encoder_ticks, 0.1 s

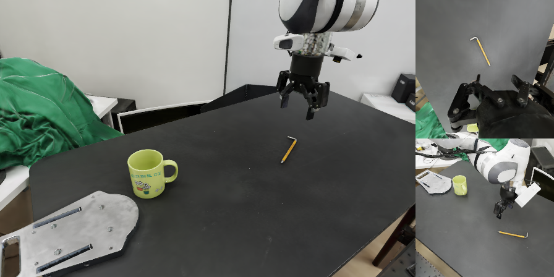R joints -16 16 -3 -124 3 136 -109, 516 -175 164, -6 3 -100, -100 2 7, 87. Camera 131 374 492, 69 -46 -56, -54 -84 3
1871,2230,2009,635,2079,3597,802,87

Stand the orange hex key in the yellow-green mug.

1845,2277,2029,629,2067,3676,639,87
